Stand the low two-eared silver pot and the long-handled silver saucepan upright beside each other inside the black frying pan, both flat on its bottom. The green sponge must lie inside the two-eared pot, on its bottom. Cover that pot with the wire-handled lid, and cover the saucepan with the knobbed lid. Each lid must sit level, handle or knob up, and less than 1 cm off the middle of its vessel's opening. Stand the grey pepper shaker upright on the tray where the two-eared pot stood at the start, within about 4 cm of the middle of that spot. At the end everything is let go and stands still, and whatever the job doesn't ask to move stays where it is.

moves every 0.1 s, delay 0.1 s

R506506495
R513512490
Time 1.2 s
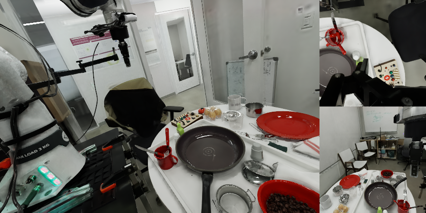C520 R461503415487598515474482595088e390400325

R525527476499501499500
R536540463498501498500
R545551449497501497500
R548558443497500497500
R549560440497500497500
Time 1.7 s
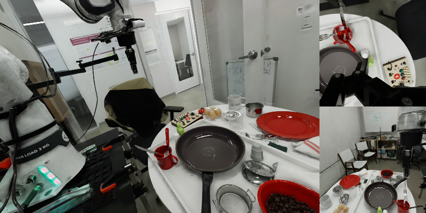C520 R472516403489598514477484596088e395400327

R548561440496500497500
R548561440496500497500
R548561441496500497500
R548561441496500497500
R549562440496500498500
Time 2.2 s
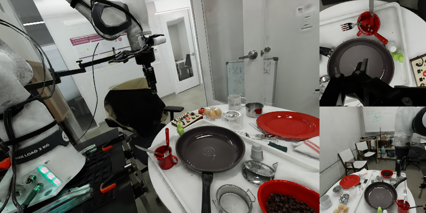C520 R488538381493599510480489597088e411400333

R549562440496500498500
R550562441497499498500
R553562442497499498500
R555563442496499498500
R555564442496500498500
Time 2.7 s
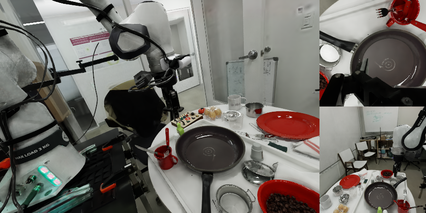C520 R503559359496600506482493598088e434407337

R555565442496500498500
R554565444497500498500
R553564445497500498500
R547556452497500498500
R542549458498499498500
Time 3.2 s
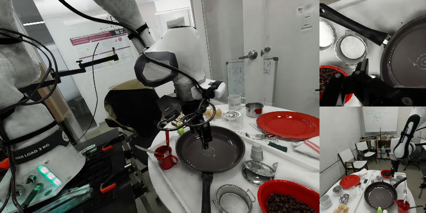C520 R519581338498600502485498599088e456421336

R533537470498499498500
R526527477
R518516486
R513507492
R510502495
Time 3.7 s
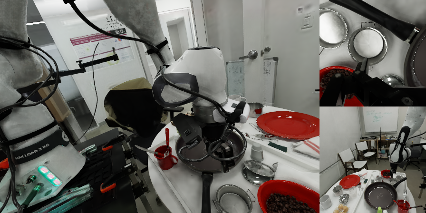C520 R525591330498600500485500599088e466431334

R509499497
R508499497
R508499496
R506500496
R504501496
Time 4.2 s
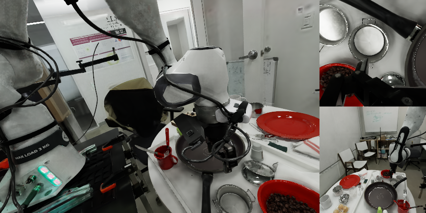C520 R527591330499600500484500599088e467431334

R502501497
hold
hold
hold
hold
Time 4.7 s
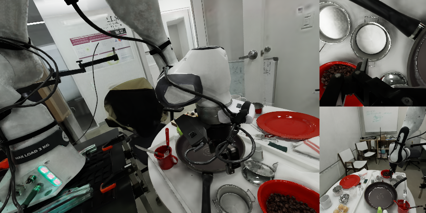C520 R527591329499600500483500599088e467432333

hold
R502509501500502500460
R505517501500505500460
R506529501500508500460
R506537502500511500460
R506542503500512500462
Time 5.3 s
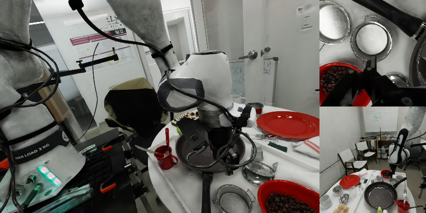C520 R528596329499600499486501599056e470436333

R506544504501512499472
R506544505501510499481
R505544506501509499491
R504540505502507500500
R504537505502506500500
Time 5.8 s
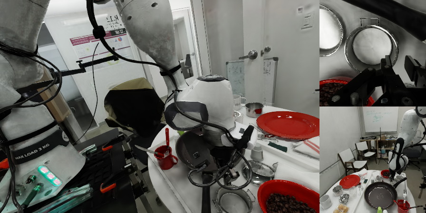C520 R528613328499600498493502600028e477449334

R504528505502506499500
R503521505502506499500
R502513505502505499500
R501508506501505500500
R501503505501505500500
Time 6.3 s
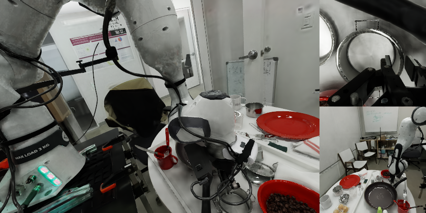C520 R528620328499600499493501600028e479455333

R501501505501505500500
R500500505501505500500
R500500505501505500500
R500500505501504500500
R500500505501503500500
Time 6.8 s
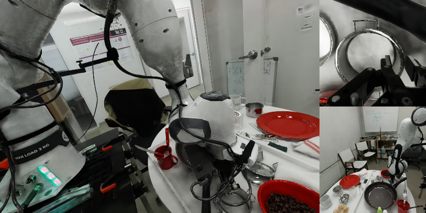C520 R529620329500600499495501600028e480456333

R500500504
R500500502
hold
hold
hold
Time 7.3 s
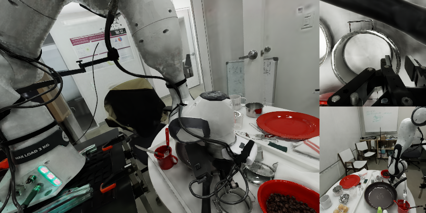C520 R529620330500600500497500600028e480456333

R500500500500500500472
R500500500500500500472
R500500500500500500475
R500500500500500500485
R500500500500500500491
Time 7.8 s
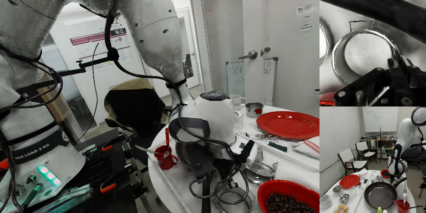C520 R529620330500600500497500600008e480456334

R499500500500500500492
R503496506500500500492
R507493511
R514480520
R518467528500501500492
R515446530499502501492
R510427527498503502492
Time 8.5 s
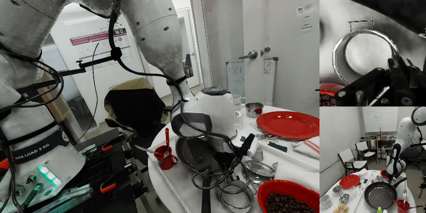C520 R534616336502600501498499600008e478452337

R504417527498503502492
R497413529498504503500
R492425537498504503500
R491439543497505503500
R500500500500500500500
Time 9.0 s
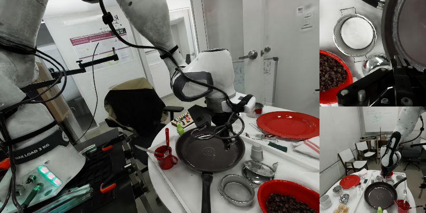C520 R541590351502600500503500600000e470439346

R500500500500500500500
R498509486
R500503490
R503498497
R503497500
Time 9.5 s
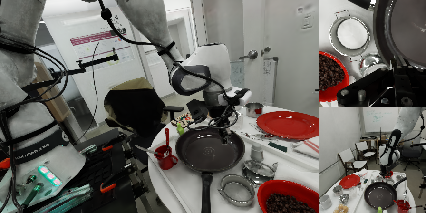C520 R540591351502600499505501600000e468437348

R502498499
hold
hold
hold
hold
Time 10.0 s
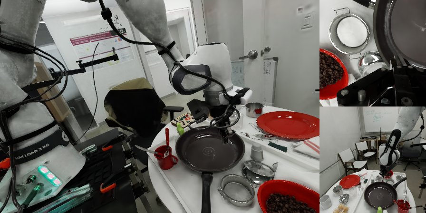C520 R541591351502600499503501600000e468437348

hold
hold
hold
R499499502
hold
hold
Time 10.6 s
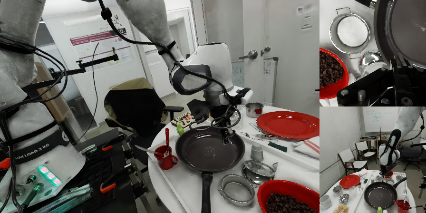C520 R541591351502600500503500600000e468437347

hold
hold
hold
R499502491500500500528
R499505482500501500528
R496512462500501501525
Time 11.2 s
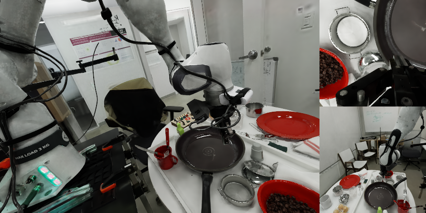C520 R541591348502600500503500600016e469437344

R492519445500501501516
R489526432500501502507
R487530426
R488529434
R489527445
